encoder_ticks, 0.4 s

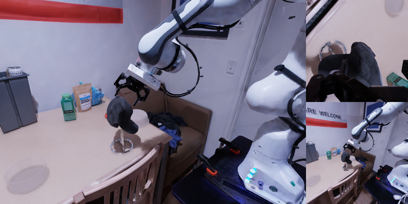R joints -50 -4 82 -138 41 162 34, 504 303 359, 31 37 -88, 56 68 48, 88. Camera -75 636 664, 69 -59 -42, -63 -77 6
1478,2001,2981,472,2520,3894,2439,88

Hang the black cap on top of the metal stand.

1478,1996,2980,482,2529,3883,2432,88
